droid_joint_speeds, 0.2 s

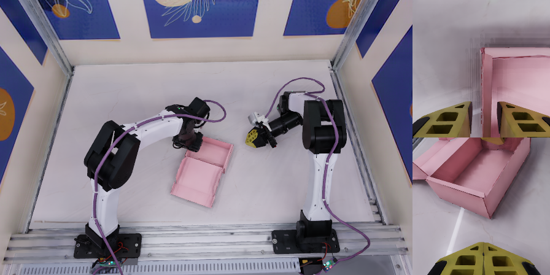R joints 1 132 88 -73 -59 -106, 339 -157 41, -26 86 -45, 96 16 -23, 0. L joints -38 116 83 -45 -3 -16, 337 52 31, 19 -6 -98, -36 -93 -1, 24. Camera -178 -5 964, 51 0 -86, -2 -100 -1

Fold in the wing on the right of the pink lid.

[0.14, 0.26, 0.44, 0.07, -0.07, 0.26, 1.00, -0.01, -0.15, 0.07, -0.21, 0.00, -0.01, 0.73]
